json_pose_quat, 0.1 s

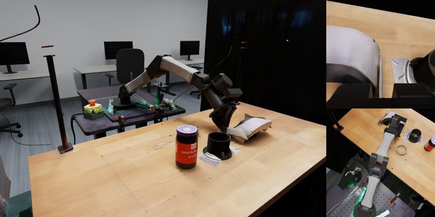R 600 218 27, 76 1 -65, 13 -98 14, 4. Camera 1139 -394 400, -82 47 -33, 50 86 0
{"arm": {"position": [0.600, 0.218, 0.027], "rotation": [0.038, 0.905, 0.090, 0.414], "gripper": 0.004}}

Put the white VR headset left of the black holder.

{"arm": {"position": [0.621, 0.210, 0.033], "rotation": [0.020, 0.894, 0.061, 0.444], "gripper": 0.000}}
